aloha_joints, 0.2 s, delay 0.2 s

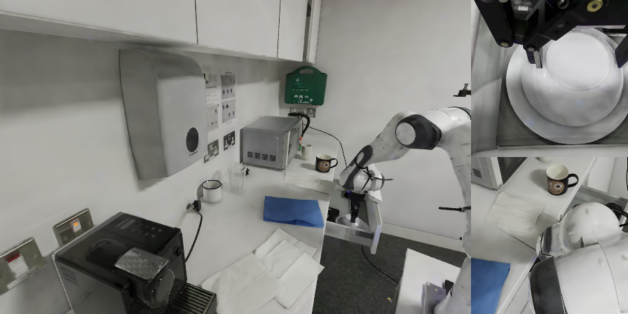R joints -28 33 -14 -122 17 152 -69, 410 -389 -147, -1 0 -100, 26 -97 0, 80. Camera 226 789 591, 60 -71 -36, -76 -64 -1
[-0.483, 0.570, -0.249, -2.130, 0.294, 2.660, -1.203, 0.92]

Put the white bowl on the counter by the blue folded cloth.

[-0.479, 0.558, -0.250, -2.143, 0.292, 2.660, -1.200, 0.46]
